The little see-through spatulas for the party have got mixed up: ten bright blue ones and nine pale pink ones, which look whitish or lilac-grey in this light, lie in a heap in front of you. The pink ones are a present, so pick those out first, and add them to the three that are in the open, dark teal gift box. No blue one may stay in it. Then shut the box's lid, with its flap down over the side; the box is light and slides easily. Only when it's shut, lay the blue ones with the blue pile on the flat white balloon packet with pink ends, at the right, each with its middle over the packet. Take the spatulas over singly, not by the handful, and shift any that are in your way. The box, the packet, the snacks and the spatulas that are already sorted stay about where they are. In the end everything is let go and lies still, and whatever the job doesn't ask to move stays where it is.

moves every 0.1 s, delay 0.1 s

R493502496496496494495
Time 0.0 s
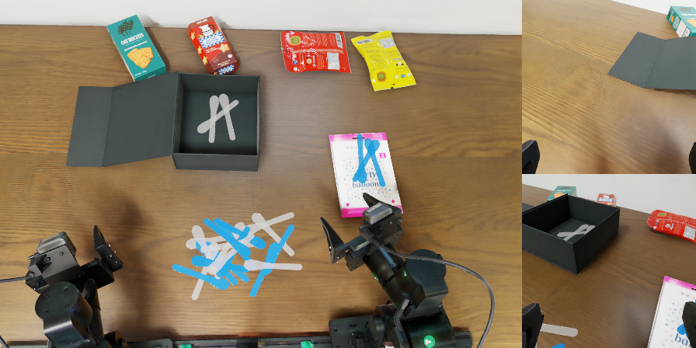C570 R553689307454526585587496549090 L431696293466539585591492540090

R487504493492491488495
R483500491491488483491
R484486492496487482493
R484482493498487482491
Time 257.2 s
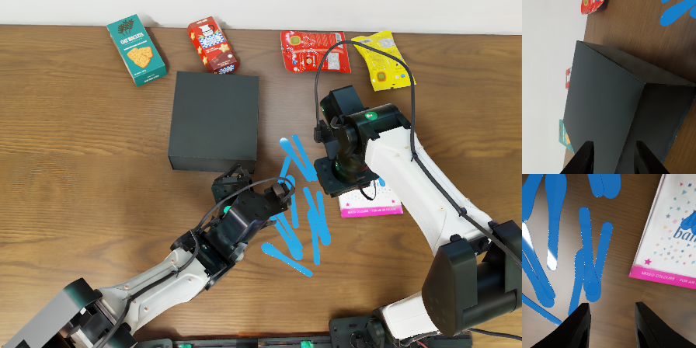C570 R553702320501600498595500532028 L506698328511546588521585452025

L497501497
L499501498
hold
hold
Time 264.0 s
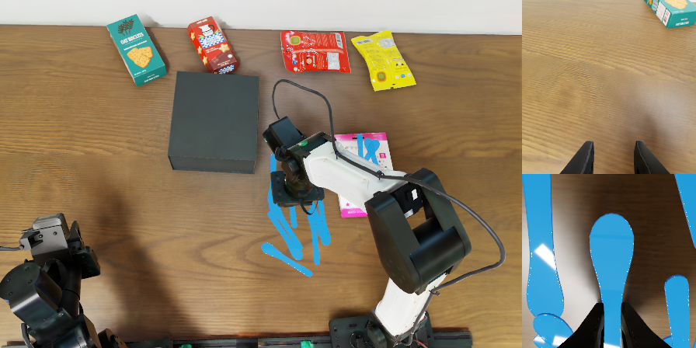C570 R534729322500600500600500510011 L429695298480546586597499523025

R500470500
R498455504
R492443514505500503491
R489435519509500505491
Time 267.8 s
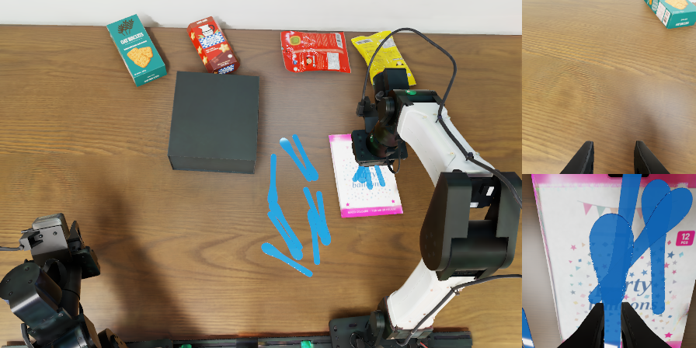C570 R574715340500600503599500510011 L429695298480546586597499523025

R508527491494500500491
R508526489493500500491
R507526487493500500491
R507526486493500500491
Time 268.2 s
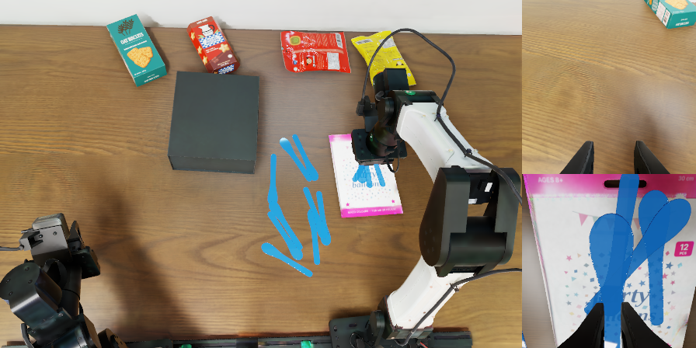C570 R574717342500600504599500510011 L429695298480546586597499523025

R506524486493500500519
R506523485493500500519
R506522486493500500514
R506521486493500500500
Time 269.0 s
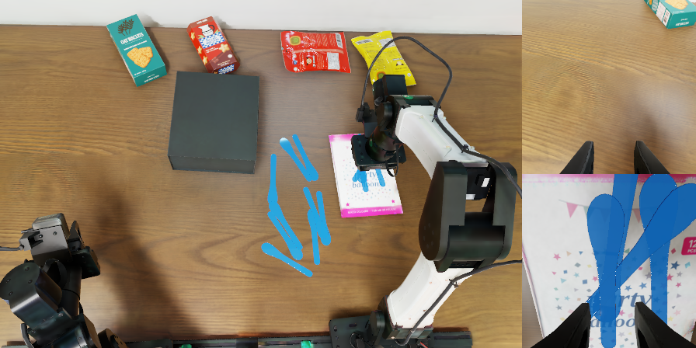C570 R575722339500600500599500510028 L429695298480546586597499523025

R501503498
hold
hold
hold
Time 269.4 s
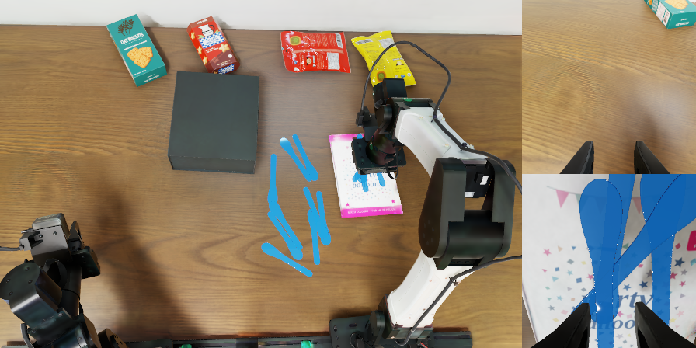C570 R576724338500600499599500511028 L429695298480546586597499523025

hold
R499476499500496500500
R498453498500492500500
R492443500503488500500
R485439509510486501500
R476453499510484501500
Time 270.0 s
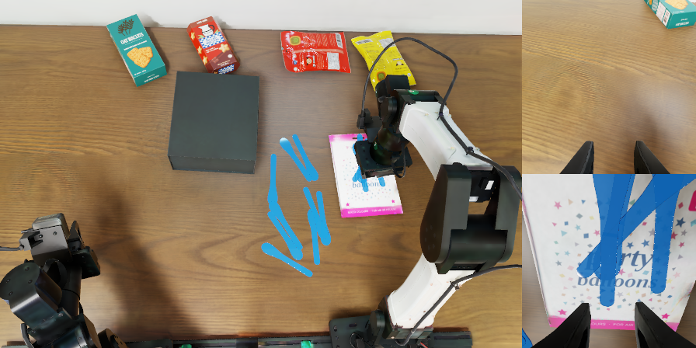C570 R576716333500600491599502517028 L429695298480546586597499523025

R467468490508481501500
R463480482506481501500
R464489473503482500500
R465493471502483500500
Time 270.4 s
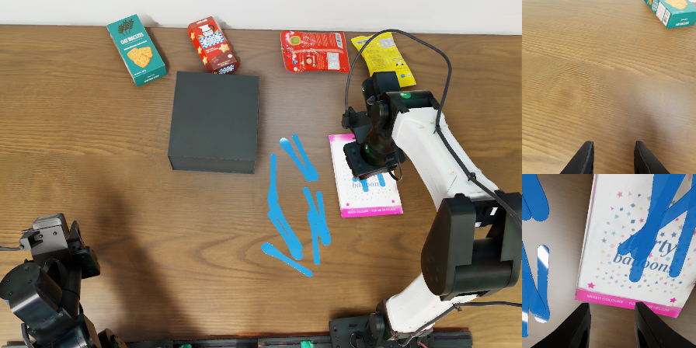C570 R567708329500600496594501534028 L429695298480546586597499523025

R465493472502484501500
R465493474503484501500
R465493474504485501500
R465493473504485501500
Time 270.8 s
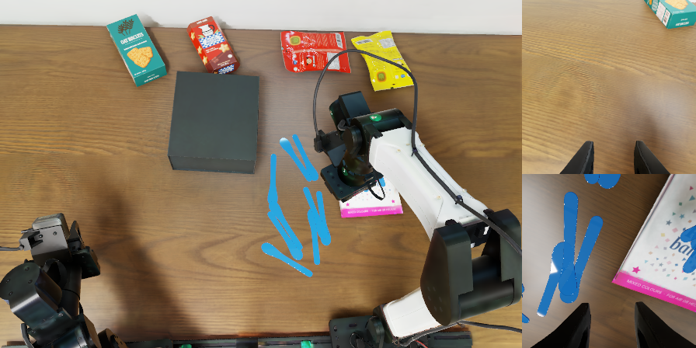C570 R556708319501600495586501551028 L429695298480546586597499523025

R465493473504485501500
R465494474503486502500
R466494473503487502500
R466495473503487502500
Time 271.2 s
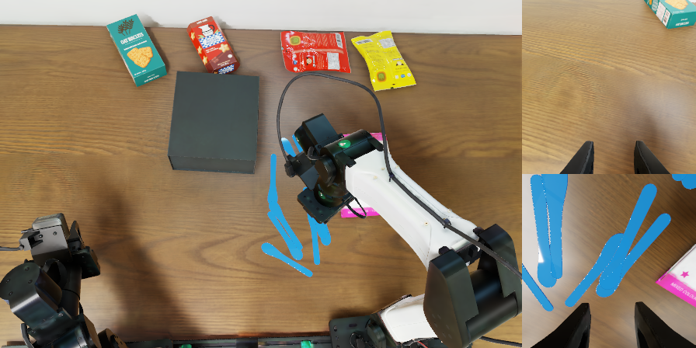C570 R545709310502600496575501566028 L429695298480546586597499523025

R466494472503487502500
R466495472503487502500
R466495472503487502500
R476494482502492502500
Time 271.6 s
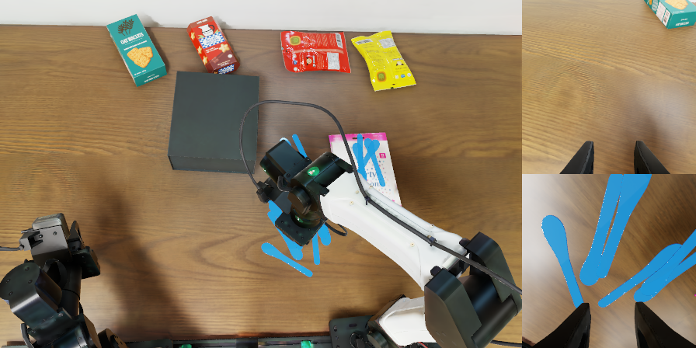C570 R534709300503600496562501578028 L429695298480546586597499523025

R480497484502494502500
R480500485502494502500
R479503483502493502500
R489507486501496501500
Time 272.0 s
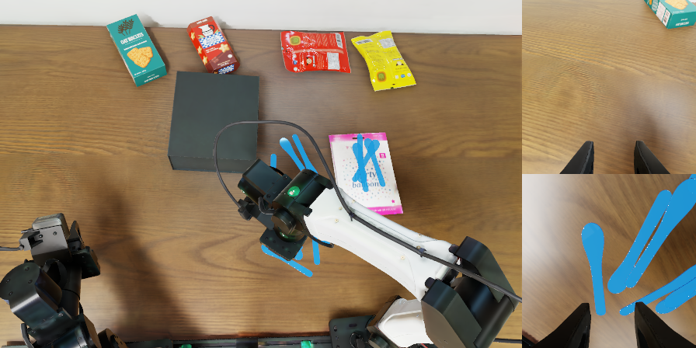C570 R527710295502600498554501584028 L429695298480546586597499523025

R498510490
R502510492
R501508494
R500506495
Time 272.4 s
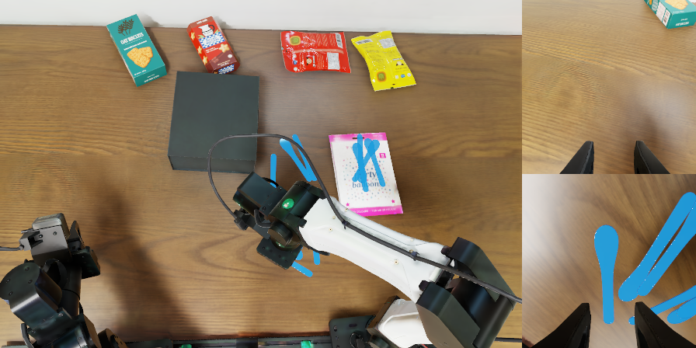C570 R527713293502600498552501585028 L429695298480546586597499523025

R499506495
R500506494
R500506494
R499503495
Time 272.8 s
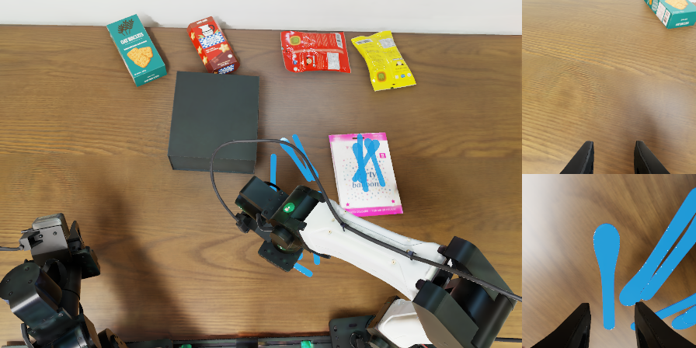C570 R528716292502600498552501585028 L429695298480546586597499523025

R498500496
R497498497
R497498497
R496498497
R496498497
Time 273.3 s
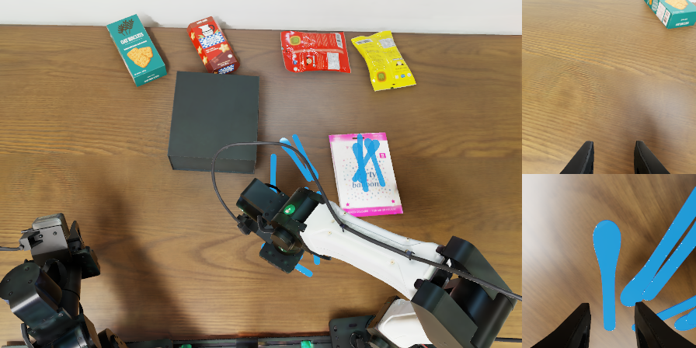C570 R528717291502600498552501585028 L429695298480546586597499523025

R497498498
R498498499
R499498500
R499498500
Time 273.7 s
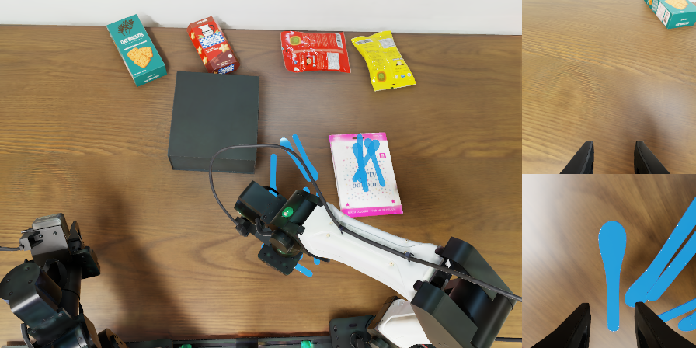C570 R528717291502600498552501585028 L429695298480546586597499523025

R499498501
R499498501
R500498501
R500498501
hold
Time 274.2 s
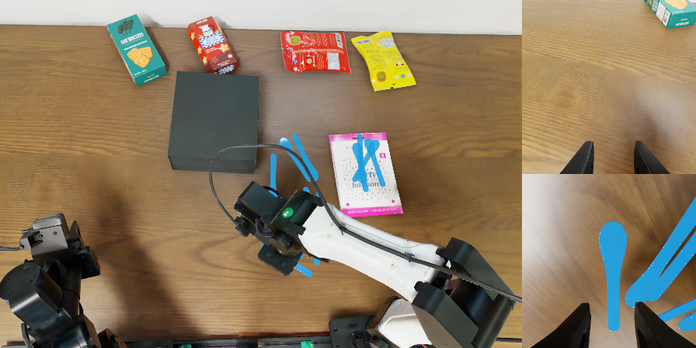C570 R528717291501600499552500585028 L429695298480546586597499523025

hold
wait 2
R499514501
R499527502
R502534499
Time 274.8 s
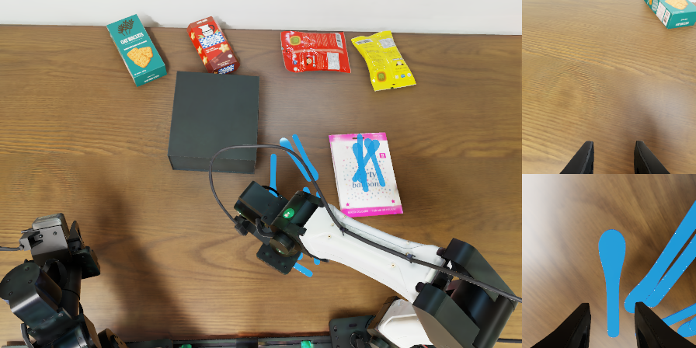C570 R526718292498600501552500585028 L429695298480546586597499523025

R507536495497499495500
R507528496497499496500
R506521496497499496500
R505514497498499497500
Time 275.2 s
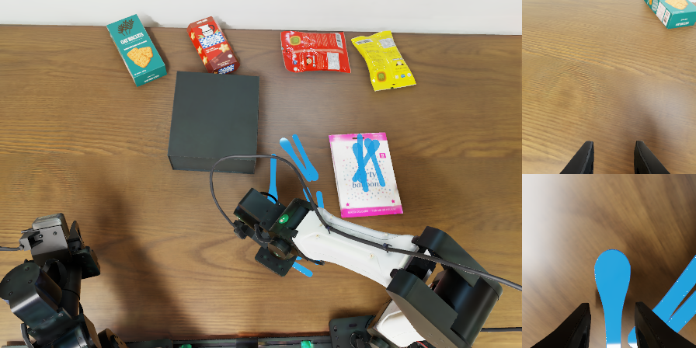C570 R526727292499600501552500585028 L429695298480546586597499523025

R504510497498499497500
R504508497498499497500
R504507498498499497500
R504507498498499497500
R504507498498499497500
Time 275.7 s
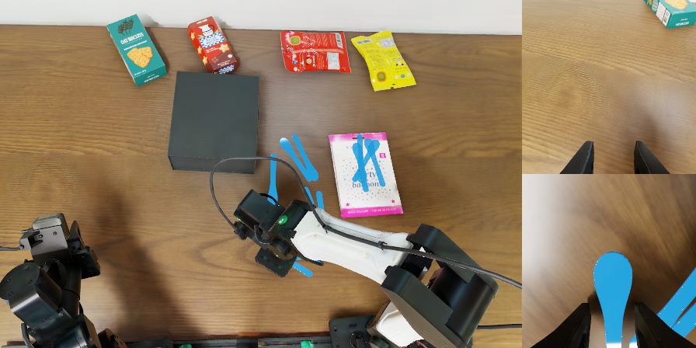C570 R526728291499600500552500585028 L429695298480546586597499523025

R503506498499499498472
R502505499499500498472
R503505498498500498485
R503505498498500498485
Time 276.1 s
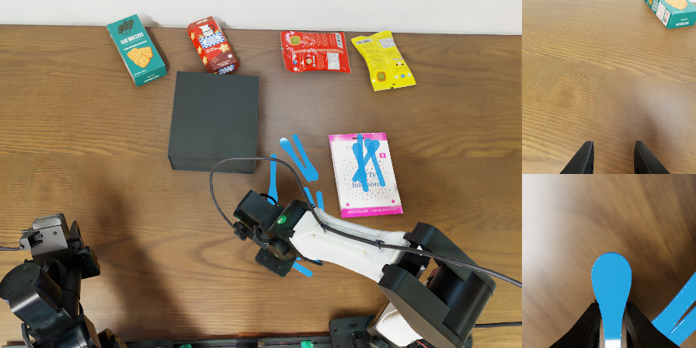C570 R527729292500600500552500586016 L429695298480546586597499523025

R501494499499500498485
R500483500
R498468502
R490454508502500503490
R485445512505500507490
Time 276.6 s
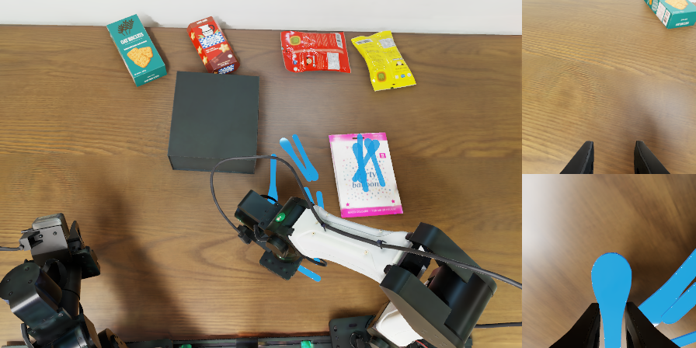C570 R530725289507600494552501586016 L429695298480546586597499523025

R484443512506500508490
R487459510505500507490
R488475509504500506490
R492486507503500504490
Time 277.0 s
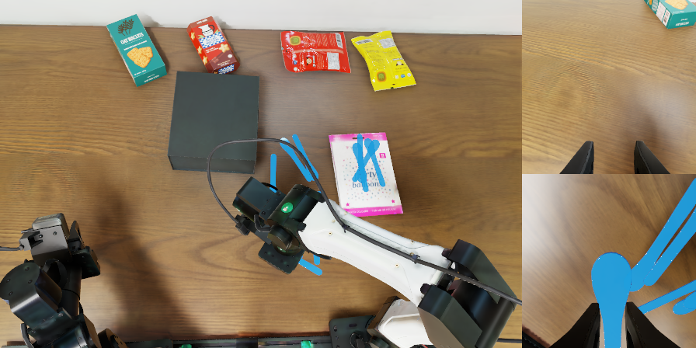C570 R528713290504600497552501586016 L429695298480546586597499523025

R493487506502500504490
R492487506503500504490
R492487506503500504490
R493490505502500504490
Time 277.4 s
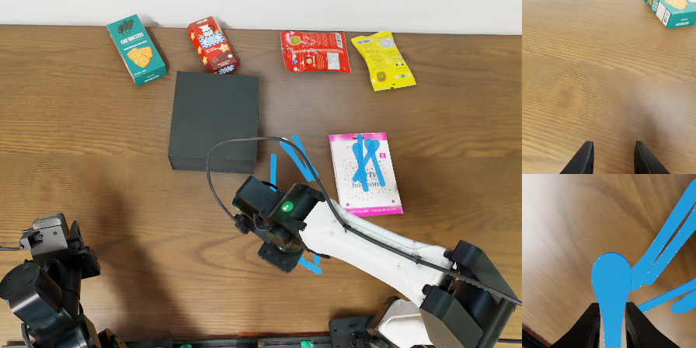C570 R528711291504600497552500586016 L429695298480546586597499523025

R496493503
R498496501
R499498500
hold
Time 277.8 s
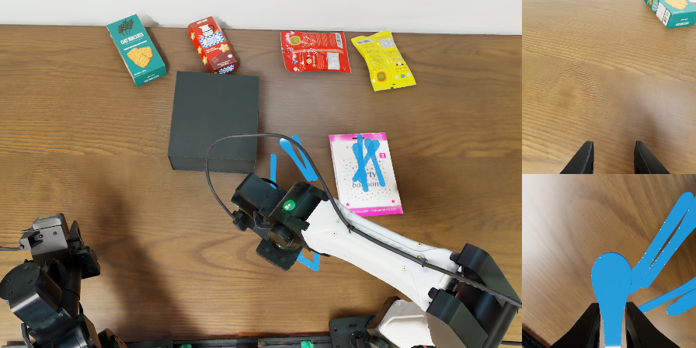C570 R526709292501600499551500586016 L429695298480546586597499523025

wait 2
R509500511500505500490
R518500522500509500490
R526500530500513500490
R528501532500513500490
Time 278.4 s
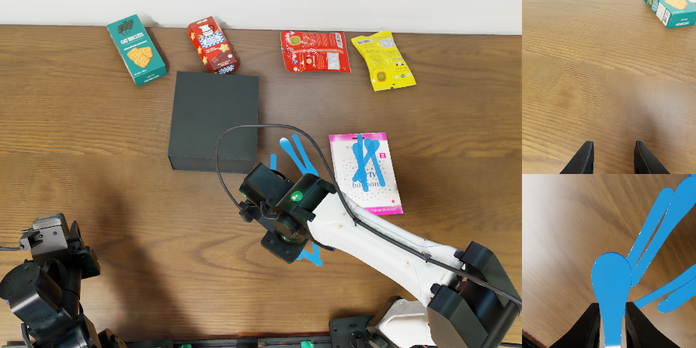C570 R530709296501600499557500582016 L429695298480546586597499523025

R528501531500512500490
R527502531500512499490
R527504531499512499490
R528506531498512498490
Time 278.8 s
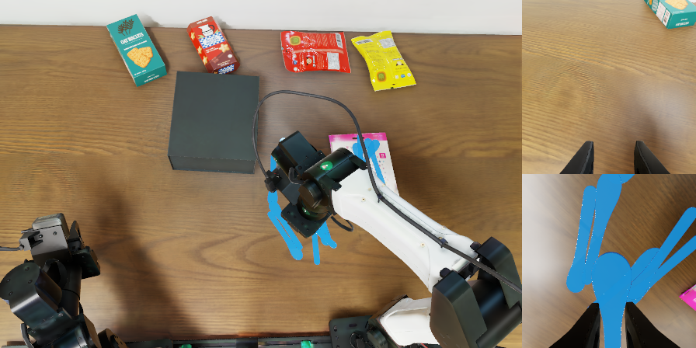C570 R539708307499600501569500572016 L429695298480546586597499523025

R529508531497512498490
R529508531497512498490
R529508530497513499490
R529509529497513499490
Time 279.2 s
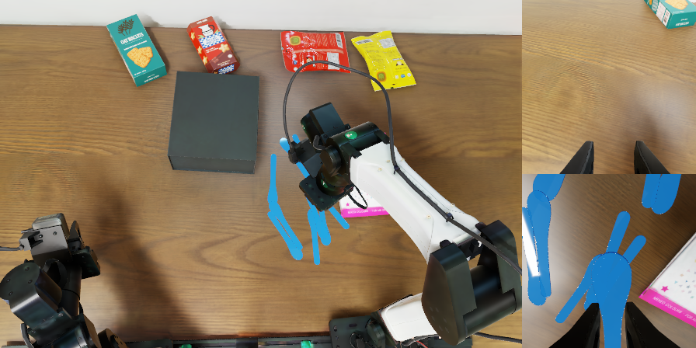C570 R548708319499600502580500560016 L429695298480546586597499523025

R529509529497513499490
R529509529497513499490
R529510529497513499490
R529510529497514499490
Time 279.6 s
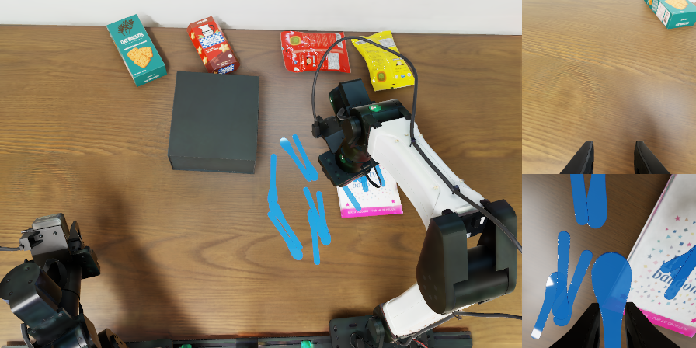C570 R557708330500600502588499547016 L429695298480546586597499523025

R519511518496509499490
R517515515496510499490
R516518514496510499490
R518521515496512500490
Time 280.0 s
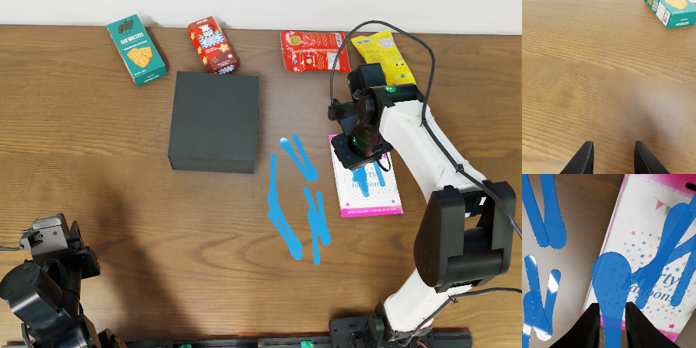C570 R563708337500600502592499539016 L429695298480546586597499523025

R513518509496510500490
R508519505497508500490
R504520504498506500490
R504522503498506500490
